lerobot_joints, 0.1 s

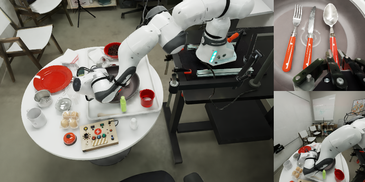R joints 27 89 -26 -53 13 100 -44, 552 51 46, -52 -39 -76, -75 63 19, 17. Camera 513 874 1072, -7 -63 -78, -99 12 -1
{"j1.pos": 26.7, "j2.pos": 88.5, "j3.pos": -25.6, "j4.pos": -53.0, "j5.pos": 12.8, "j6.pos": 100.1, "j7.pos": -43.7, "grip.pos": 19}

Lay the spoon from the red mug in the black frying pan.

{"j1.pos": 25.0, "j2.pos": 90.7, "j3.pos": -24.8, "j4.pos": -50.4, "j5.pos": 13.1, "j6.pos": 99.7, "j7.pos": -43.7, "grip.pos": 41}
